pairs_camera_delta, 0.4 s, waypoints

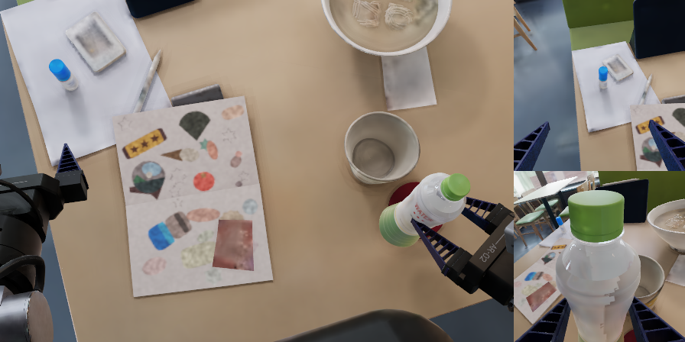R 233 51 851, -72 -58 39, 70 -63 35, 56. L -297 -20 811, -12 -67 74, 99 -14 3, 103. Camera 1021, 0 -21 -98

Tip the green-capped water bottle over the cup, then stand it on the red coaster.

R: position x=+27 y=-11 z=+28 rotation rx=+9.3 ry=+7.6 rz=-4.2 grip=-16
